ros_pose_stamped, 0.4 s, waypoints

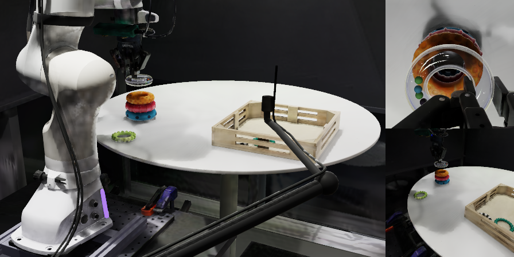R 515 180 125, 0 0 -100, 0 100 0, 23. Camera -813 -697 503, 85 42 -32, 45 -89 0
pose: {position: {x: 0.5154, y: 0.1801, z: 0.1251}, orientation: {x: 0.000, y: -1.000, z: -0.001, w: 0.001}}
gripper: {position: 0.0227}

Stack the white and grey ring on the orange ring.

pose: {position: {x: 0.5153, y: 0.1785, z: 0.1240}, orientation: {x: -0.001, y: -1.000, z: 0.001, w: 0.001}}
gripper: {position: 0.0000}
